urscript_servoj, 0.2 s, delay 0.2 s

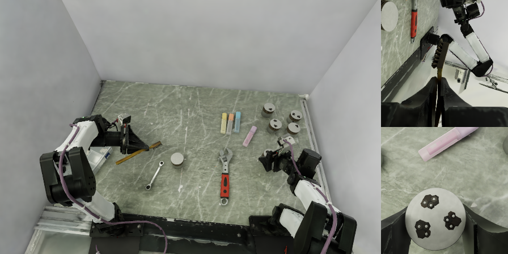R joints -24 63 14 10 -44 -25, 272 -309 56, 80 40 -43, 42 -90 -6, 55. L joints 12 96 64 -72 74 6, 252 193 189, 13 -96 -26, 17 -24 96, 6. Camera -109 26 901, 53 0 -85, -1 -100 0
servoj([-0.4203, 1.0982, 0.2458, 0.1769, -0.7704, -0.4448]) # right
rq_move(96) # right
servoj([0.2035, 1.6800, 1.1234, -1.2608, 1.2851, 0.1056]) # left
rq_move(237) # left

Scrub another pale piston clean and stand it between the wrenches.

servoj([-0.1745, 1.1153, 0.3857, -0.0486, -0.9844, -0.6734]) # right
rq_move(213) # right
servoj([0.1548, 1.6456, 1.0925, -1.0269, 1.2864, -0.1384]) # left
rq_move(255) # left
